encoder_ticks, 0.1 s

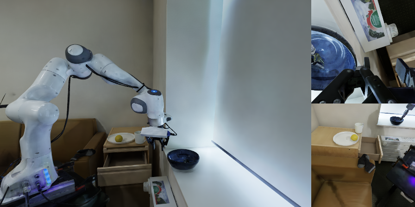R joints 17 35 -59 -121 63 129 -105, 479 -344 359, 25 12 -96, -37 93 2, 48. Camera -199 -850 737, 78 61 -14, 61 -79 0
2239,2449,1374,671,2761,3520,852,48

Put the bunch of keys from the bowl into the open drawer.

2237,2482,1391,725,2735,3609,803,57
